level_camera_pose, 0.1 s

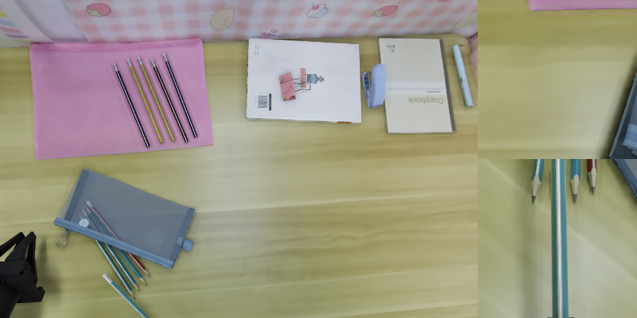R -84 577 -204, -35 69 63, 73 -21 65, 6. L -313 555 -37, -4 65 76, 100 0 4, 14. Camera 624, 6 98 18, 100 -6 0
R479644199465569563573479565006 L422639241496565576600500504014

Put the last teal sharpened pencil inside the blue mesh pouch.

R469646202476577559577479560001 L422639241497565576600500504014
